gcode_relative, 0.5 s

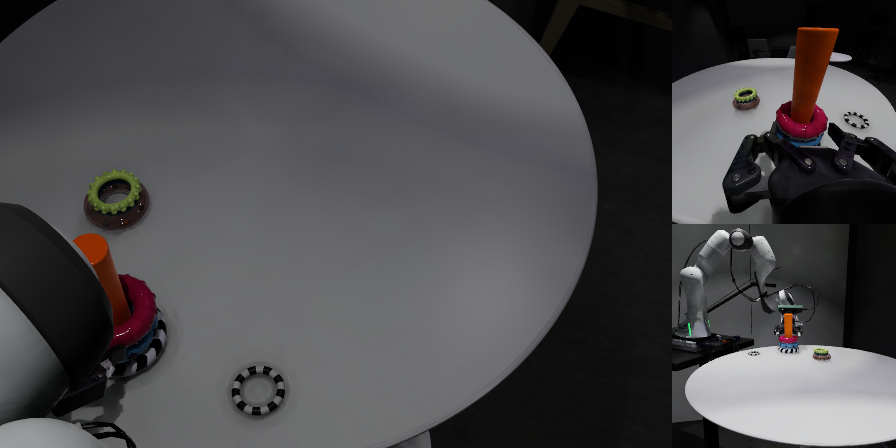R 555 87 67, 45 -80 -39, -87 -49 0, 88. Camera -2 -7 938, 55 -19 -81, -34 -94 -1

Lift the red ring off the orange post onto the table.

G91 G1 X1.9 Y-4.6 Z-0.5
